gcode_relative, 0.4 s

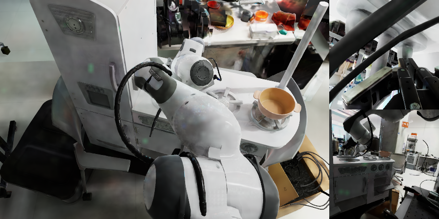R 917 -9 327, 76 18 -62, -39 89 -22, 10. Camera 156 39 1047, 60 -1 -80, -2 -100 0

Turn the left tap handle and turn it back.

G91 G1 X0.2 Y-0.1 Z-0.5 A0.1 B-0.1 C0.1 S10.3
